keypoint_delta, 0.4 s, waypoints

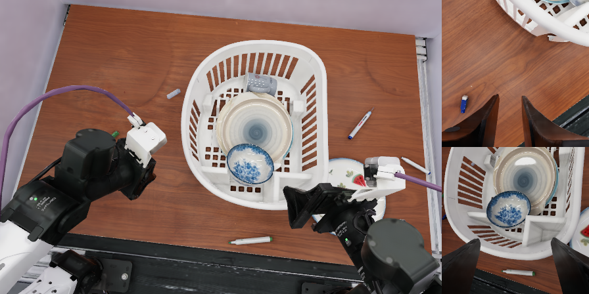R 166 528 63, -25 49 83, 93 37 6, 87. L -160 623 116, 47 76 44, 73 -6 -68, 28. Camera 778, 0 96 26, 100 0 0

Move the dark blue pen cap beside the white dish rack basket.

R500500500 L450555555405558442414546438
